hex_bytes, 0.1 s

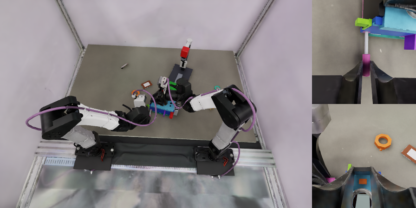R -5 769 467, -94 25 22, 23 4 97, 27. L -33 838 382, 37 65 66, 92 -34 -19, 13. Camera 869, 1 87 49, 100 -2 0

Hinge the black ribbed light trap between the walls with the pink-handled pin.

7FE8067FA7F57FC7FDBBF81A80281F800800800E15
